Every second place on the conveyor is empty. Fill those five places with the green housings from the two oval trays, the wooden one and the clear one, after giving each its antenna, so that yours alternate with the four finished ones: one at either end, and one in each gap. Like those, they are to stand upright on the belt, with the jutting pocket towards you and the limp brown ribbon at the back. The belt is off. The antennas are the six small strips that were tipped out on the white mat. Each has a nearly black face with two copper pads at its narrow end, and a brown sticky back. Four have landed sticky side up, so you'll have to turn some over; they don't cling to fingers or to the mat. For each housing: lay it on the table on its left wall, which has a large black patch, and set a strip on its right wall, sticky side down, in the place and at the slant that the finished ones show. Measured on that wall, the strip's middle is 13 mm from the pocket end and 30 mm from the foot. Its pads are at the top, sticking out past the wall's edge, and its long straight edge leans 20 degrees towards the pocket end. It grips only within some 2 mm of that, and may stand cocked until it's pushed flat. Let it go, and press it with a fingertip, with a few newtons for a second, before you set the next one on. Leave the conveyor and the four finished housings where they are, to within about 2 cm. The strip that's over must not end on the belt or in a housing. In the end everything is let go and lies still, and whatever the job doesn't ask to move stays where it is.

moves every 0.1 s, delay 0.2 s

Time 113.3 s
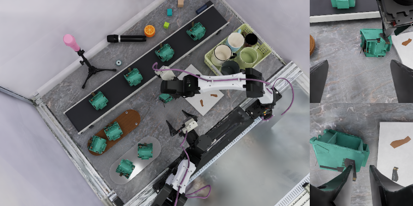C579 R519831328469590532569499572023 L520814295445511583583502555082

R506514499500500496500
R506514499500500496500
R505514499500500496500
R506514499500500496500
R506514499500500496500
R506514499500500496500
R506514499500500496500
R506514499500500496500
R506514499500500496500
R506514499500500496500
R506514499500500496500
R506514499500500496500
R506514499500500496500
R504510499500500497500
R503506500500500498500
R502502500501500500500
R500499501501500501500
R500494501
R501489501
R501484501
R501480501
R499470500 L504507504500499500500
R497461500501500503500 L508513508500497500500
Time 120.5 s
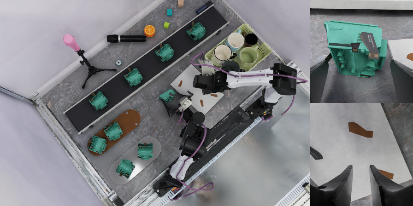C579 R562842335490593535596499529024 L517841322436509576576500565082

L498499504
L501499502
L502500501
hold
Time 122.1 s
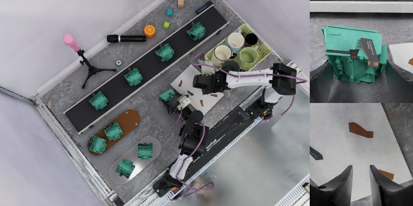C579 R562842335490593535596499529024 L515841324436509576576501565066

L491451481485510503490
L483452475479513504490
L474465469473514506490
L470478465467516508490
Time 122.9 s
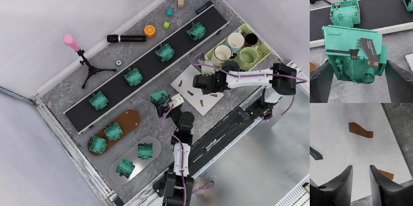C579 R562842335490593535596499529024 L503812314447524581585518550066

L480497479474518503490
L480498480475518503490
L479495481477519502490
L478491483481517502490
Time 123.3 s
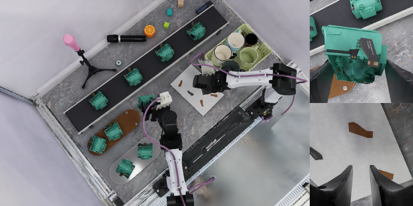C579 R562842335490593535596499529024 L490807307455542579588533533066

L474489485483516502490
L474493486482517502490
L477498488482516501490
L473498487482516502490
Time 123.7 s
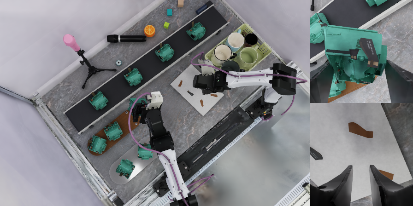C579 R562842335490593535596499529024 L480803303462554575590539517066

L473497488482518502490
L475497490484517501490
L470498490483516501490
L471500490483517501490
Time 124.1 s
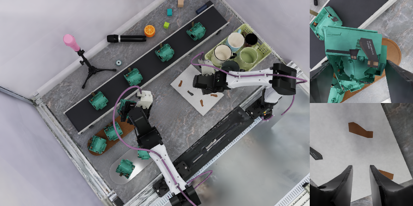C579 R562842335490593535596499529024 L468802299468566568590543501066

L475501491484515501490
L472503490484515501490
L472505490483516501490
L473504492484515500490
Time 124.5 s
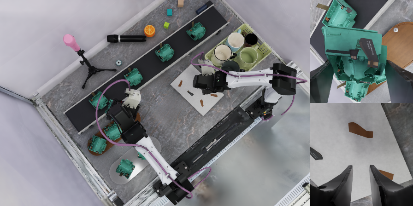C579 R562842335490593535596499529024 L455801298473575560588544484066

L470506492483514501490
L471509491483515500490
L475508492484513500490
L471511491483513500490
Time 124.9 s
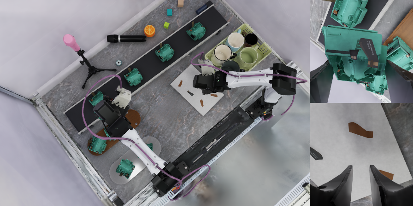C579 R562842335490593535596499529024 L443803297477583551585543468066

L471514490481513501490
L473513491482512501490
L472517490481512501490
L472519489480512501490
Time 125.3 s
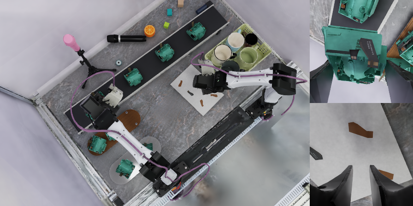C579 R562842335490593535596499529024 L431806298481589541579539452066

L475516490482510501490
L475521491481510501490
L477525491479511500490
L480523492480510500490
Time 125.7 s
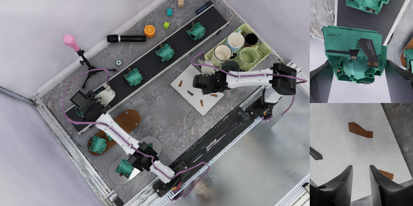C579 R562842335490593535596499529024 L419812299481594528571533438066

L484528492481509499490
L493529489481508498490
L497526489483507498490
L500518490486506499490
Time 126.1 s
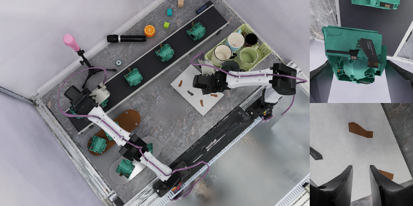C579 R562842335490593535596499529024 L411820302480596518564527428066

L504515489490504498490
L506511490493502498490
L507511492495501498490
L505507494497501499490
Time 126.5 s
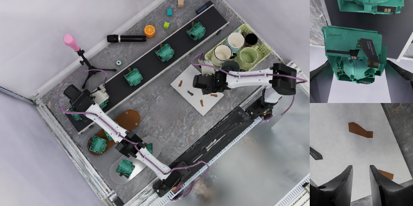C579 R562842335490593535596499529024 L408827300481598510561519423066

L503499496
L502494497
L502493497
L502495498
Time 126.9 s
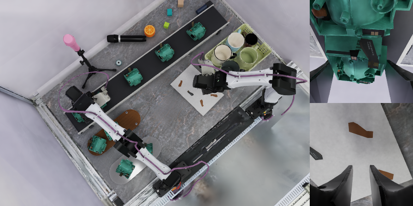C579 R562842335490593535596499529024 L409834299484599506561514422066

L502496498
L502496498
L502496498
L502496498
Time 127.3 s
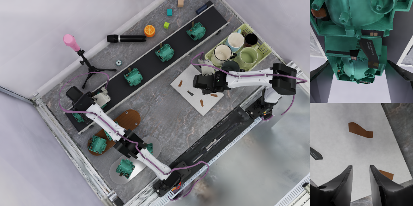C579 R562842335490593535596499529024 L409834299484598507560515422066

L502495498
L502495498
L502495498
L502496498
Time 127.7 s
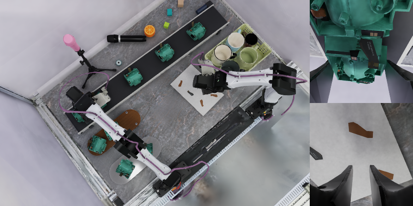C579 R562842335490593535596499529024 L409834299483598507560516422066

L502496498
L502495498
L502496498
L502496498
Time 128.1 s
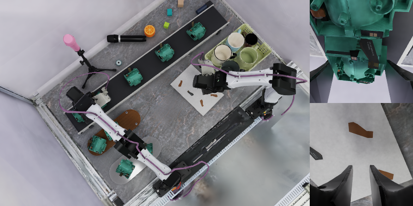C579 R562842335490593535596499529024 L409834299483598507560516422066

L502496498
L502496498
L502496498499500500517
L502496498499500500517
L502496498499499500516
L502497499
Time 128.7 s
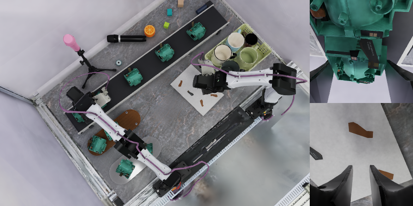C579 R562842335490593535596499529024 L409834299482598507560516422073

L502497500
L502497501
L501497502
L502486502
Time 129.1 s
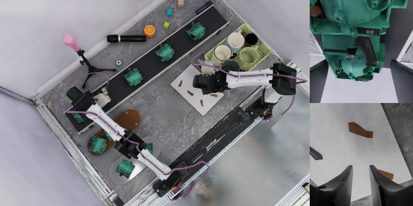C579 R562842335490593535596499529024 L409834298483598505560515422082

L503476501
L507461498
L512454494500501500500
L524463486498502498500
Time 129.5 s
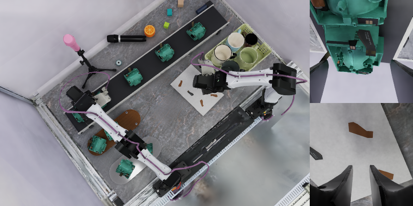C579 R562842335490593535596499529024 L410829299481598506560516421082

L533473479496502496500
L540482474495503495500
L526486483498502498500
L524491486499503500500
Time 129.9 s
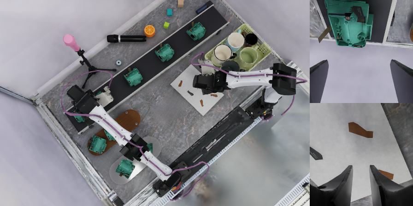C579 R562842335490593535596499529024 L416816295482598506559515421082

L524498487499503501500
L531503483497504499500
L521500490499504501500
L519497492500504502500
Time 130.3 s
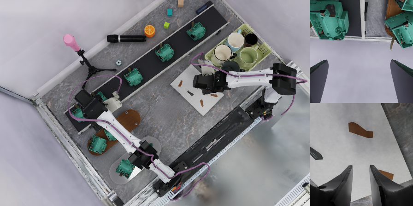C579 R562842335490593535596499529024 L428810288485599504558512419082

L522501490499504502500
L530507484497504500500
L523506489498504500500
L523508490499503501500
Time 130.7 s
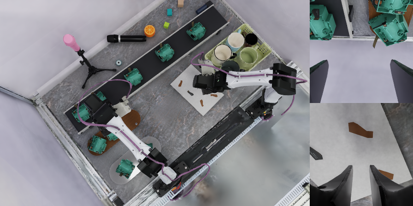C579 R562842335490593535596499529024 L437807283484599503555512417082

L523514490499503501500
L532523486497504500500
L522519491498503500500
L507525499
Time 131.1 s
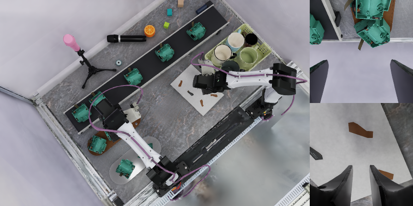C579 R562842335490593535596499529024 L448806278484599503551511415082

L493533505500500502500
L490543506
L491542506498500500500
L490533508
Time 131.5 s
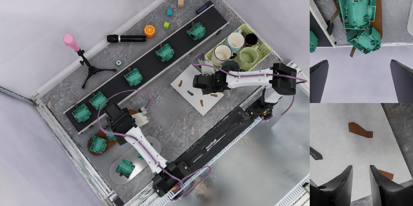C579 R562842335490593535596499529024 L453811275484599503549510413082

L489529508
L490530506
L492531504497500499500
L492532502496500498500
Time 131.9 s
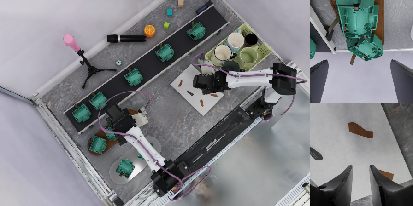C579 R562842335490593535596499529024 L452816276482598504548512413082

L493531502496500498500
L493531502496500498500
L493531501496501498500
L494528501496500498500
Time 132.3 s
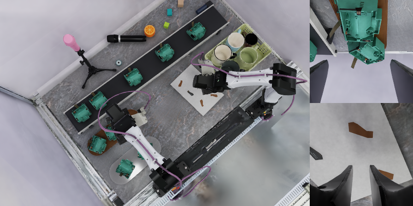C579 R562842335490593535596499529024 L452819277482598504548513413082

L494526500496500497500
L495523501496501497500
L495523500496500497500
L496522500497501497500
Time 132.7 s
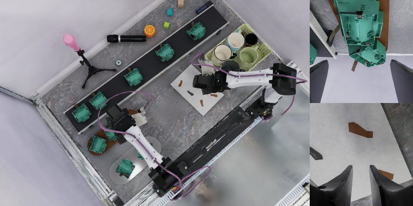C579 R562842335490593535596499529024 L451821277481598504548513413082

L496522500497501497500
L497520499497500497500
L498513499
L498505499
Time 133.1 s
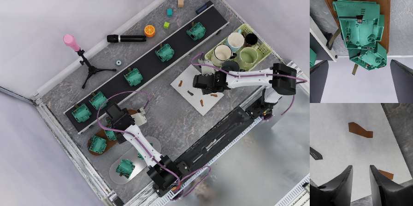C579 R562842335490593535596499529024 L451824277483598503548511413082

hold
hold
hold
L502499500
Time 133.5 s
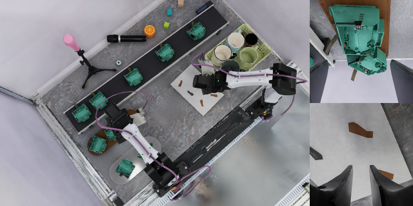C579 R562842335490593535596499529024 L450826277484599501548509413082

L502499500
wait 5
L501503500
L502507500501500500500
L501513500502499500500
L498517502504499500500
L495516505504499501500
L493513507505499501500
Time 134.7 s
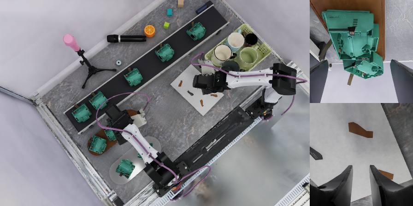C579 R562842335490593535596499529024 L451830276485599500548507413082

L492512507504499502500
L493512506503499501500
L494511505
L494511504
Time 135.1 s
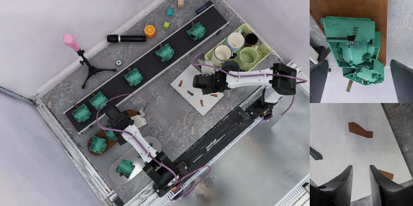C579 R562842335490593535596499529024 L451833276484599502549510413082

L494513504
L495515503
L496514502
L496510502
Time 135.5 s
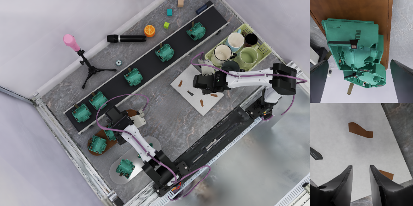C579 R562842335490593535596499529024 L450835276483599503549511414082

L496506503
L496505503
L497505503
L497505503
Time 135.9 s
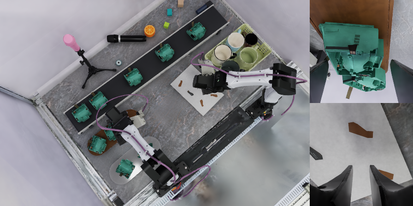C579 R562842335490593535596499529024 L449837276484599503549511414082

L498504503
L498503502
L499500502
L499499502
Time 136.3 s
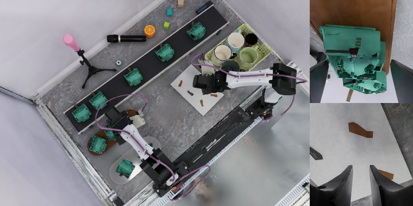C579 R562842335490593535596499529024 L449838277484599503550510414082

hold
hold
L499499501500500501462
L499499501500500501462
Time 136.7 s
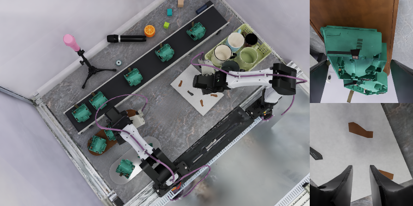C579 R562842335490593535596499529024 L449838277484599503549511414082

L500499500500500501473
L499499501500500501481
L500499500500500501481
L500499500500500500481
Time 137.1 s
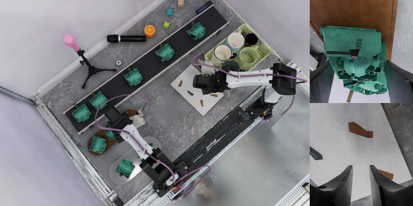C579 R562842335490593535596499529024 L449838277484599503549511414065

L499491501502500502490
L498483502504500504490
L498475502503500504490
L498468502503500504490
L499459502505499503490
L501453502507497501490
L511454505512493498490
L520459508517489495490
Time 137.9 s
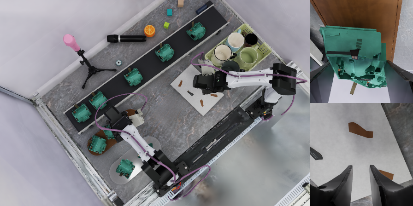C579 R562842335490593535596499529024 L448833278482598506549514414065

L530468511520485492490
L536475514522483490490
L539482517523482489490
L543489519524482488490
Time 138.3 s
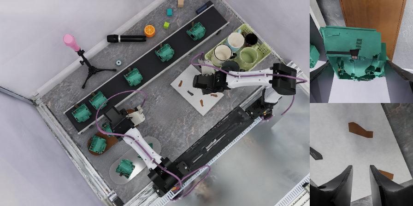C579 R562842335490593535596499529024 L450823281482597518556525421065

L541492522525482489490
L538491526526482490490
L536490528527481491490
L534489530528481491490
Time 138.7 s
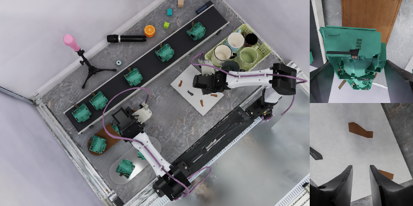C579 R562842335490593535596499529024 L462821284488594533569532435065

L534490530529481491490
L532489531530481491490
L531489533530481491490
L530488534530481491490
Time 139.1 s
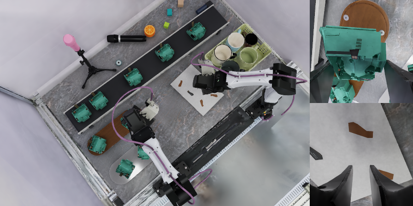C579 R562842335490593535596499529024 L473822289488587549580538453065

L529487535531481491490
L528487533531480491490
L525487533531479492490
L524485533532478492490
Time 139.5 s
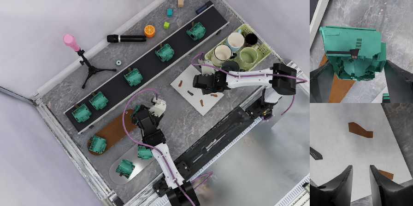C579 R562842335490593535596499529024 L485825296487576563588538472065

L522484534533477492490
L521483533533477492490
L520481533534476492490
L519481534535476491490
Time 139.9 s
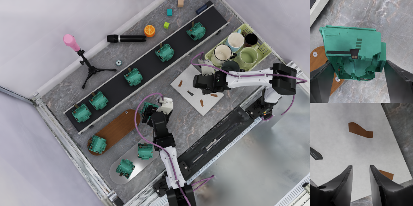C579 R562842335490593535596499529024 L496828301483565574593535492065

L518485533535476490490
L517488530535475490490
L516488528536475490490
L516486528537475489490
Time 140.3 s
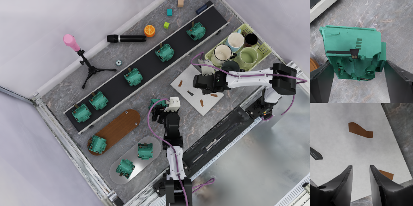C579 R562842335490593535596499529024 L505832308474550583595529512065

L511486526538475489490
L506486522537477488490
L501483516534480489490
L497483510528484491490
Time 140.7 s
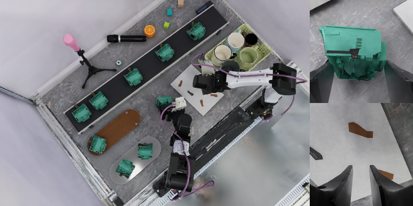C579 R562842335490593535596499529024 L513838314463535586593521532065

L495486505521489493490
L496489504516492494490
L496491502513494495490
L498492502511495495490
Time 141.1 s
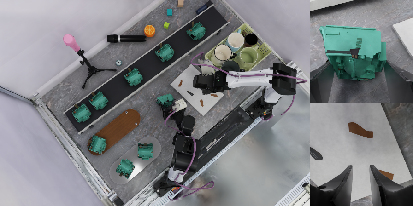C579 R562842335490593535596499529024 L513840317454522586589511545065

L498495501509496496490
L499497500508496496490
L499500500507497497490
L499500499506497497490
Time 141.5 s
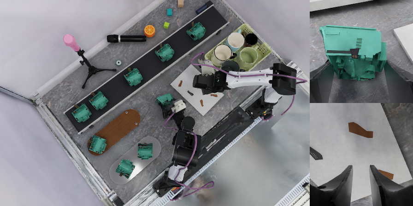C579 R562842335490593535596499529024 L513840318452518586588507547065

L499500499504498498490
L499499498503498498490
L500499498502498498490
L500499498502498498490
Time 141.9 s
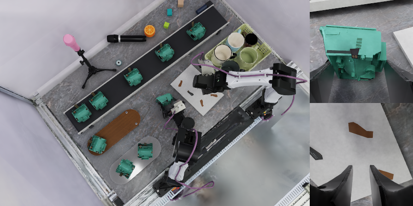C579 R562842335490593535596499529024 L513840318452515586587504548065

L500499498502498498490
L500499498
L500499498
hold
hold
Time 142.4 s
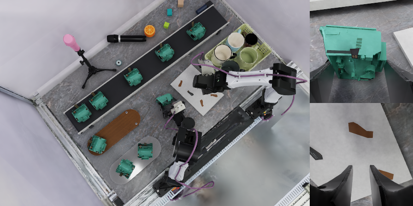C579 R562842335490593535596499529024 L513840318451515586587503549065

hold
hold
hold
L499499500500500500519
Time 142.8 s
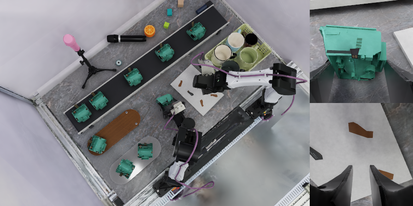C579 R562842335490593535596499529024 L513841317450515586587502550065

L499499500500500500519
L500499500500500500517
hold
hold
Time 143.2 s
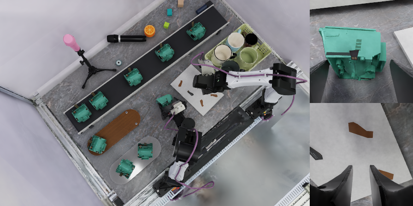C579 R562842335490593535596499529024 L513841317450515586587502550082

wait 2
R498497493 L505497492
R496493486 L510495483
R494490476 L516492472501501499500
R490486466 L519486467503501496500
